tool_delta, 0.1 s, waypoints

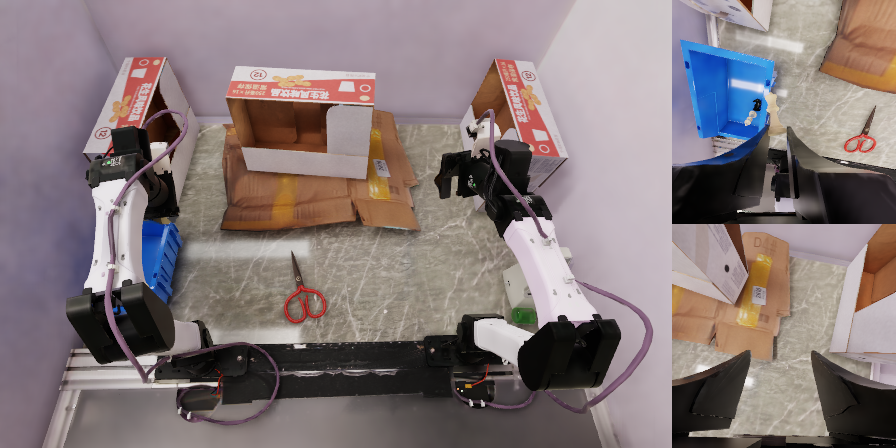R 297 705 549, -23 48 84, 97 0 26, 83. L -345 740 445, -14 92 38, 98 6 21, 24. Camera 943, 3 86 50, 100 -4 0

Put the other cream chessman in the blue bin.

R500500499500500502500 L491447499490490513476
